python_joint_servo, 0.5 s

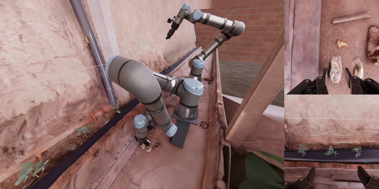R joints -72 -53 -112 -78 81 16, 371 -371 620, 47 -1 -88, -1 -100 1, 88. L joints -23 -155 -143 19 86 159, 238 477 -79, -1 -18 -98, -100 3 0, 42. Camera 6 959 690, 39 -77 -50, -89 -46 0
right.servo_j([-1.264, -0.929, -1.952, -1.362, 1.421, 0.271])
right.gripper.move(0.088)
left.servo_j([-0.400, -2.714, -2.500, 0.335, 1.509, 2.772])
left.gripper.move(0.042)

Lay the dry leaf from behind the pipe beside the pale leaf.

left.servo_j([-0.395, -2.585, -2.556, 0.265, 1.508, 2.777])
left.gripper.move(0.082)
